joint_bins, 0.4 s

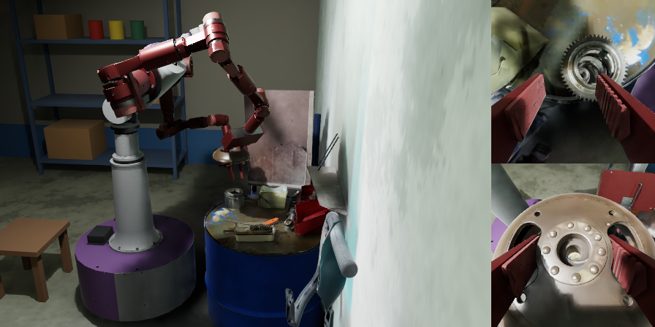R joints 64 92 -44 -82 -1 -50 74, 331 -19 335, -48 51 -71, 73 68 -1, 57. L joints 45 77 -53 -114 -17 78 14, 331 189 127, 26 -39 -88, -82 -57 1, 45. Camera 572 -1778 923, -10 93 -34, 99 10 0

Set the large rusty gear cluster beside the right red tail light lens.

128 128 128 128 128 128 128 43 127 131 130 141 130 117 130 126
